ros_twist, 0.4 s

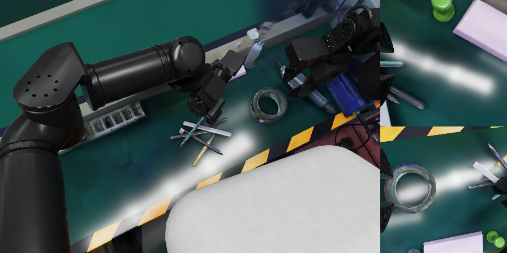R 399 -222 152, -6 24 -97, 98 21 0, 29. L 368 3 31, 1 0 -100, -64 -77 -1, 28. Camera 148 58 846, 23 -2 -97, -7 -100 0

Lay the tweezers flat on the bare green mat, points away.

right_twist: {linear: {x: 0.000, y: 0.000, z: 0.000}, angular: {x: 0.00, y: 0.00, z: 0.00}}
right_gripper: {position: 0.028}
left_twist: {linear: {x: 0.000, y: 0.001, z: -0.030}, angular: {x: 0.00, y: 0.00, z: 0.00}}
left_gripper: {position: 0.028}
